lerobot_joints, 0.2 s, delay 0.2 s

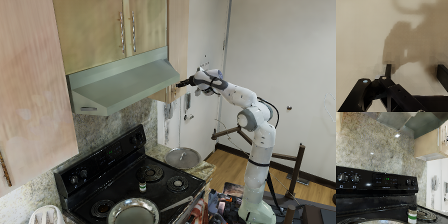R joints -10 -2 -27 -97 49 153 -57, 606 -423 699, 90 -24 -37, 25 97 -1, 69. Camera 81 1318 1340, 30 -85 -43, -94 -33 0
{"j1.pos": -10.0, "j2.pos": -2.0, "j3.pos": -27.0, "j4.pos": -96.7, "j5.pos": 49.3, "j6.pos": 153.3, "j7.pos": -57.3, "grip.pos": 78}

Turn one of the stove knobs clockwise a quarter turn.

{"j1.pos": -10.2, "j2.pos": 0.9, "j3.pos": -28.0, "j4.pos": -93.9, "j5.pos": 49.7, "j6.pos": 153.7, "j7.pos": -55.8, "grip.pos": 78}
